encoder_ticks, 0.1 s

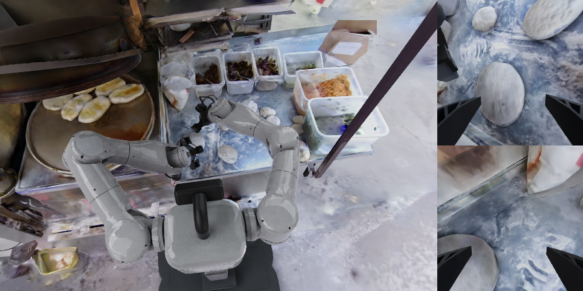R joints -9 -66 -10 -64 78 34 12, 606 2 84, 41 49 -77, 77 -63 0, 89. L joints -25 -62 47 -121 -91 31 30, 432 40 94, 55 -22 -80, -83 -25 -50, 90. Camera -176 -39 1180, 50 -3 -87, -11 -99 -3
1946,1300,1935,1324,2938,2439,2185,89,1766,1348,2580,669,1017,2405,2393,90

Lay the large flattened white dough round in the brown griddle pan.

1946,1300,1935,1324,2938,2439,2185,89,1756,1242,2640,675,1005,2397,2477,90
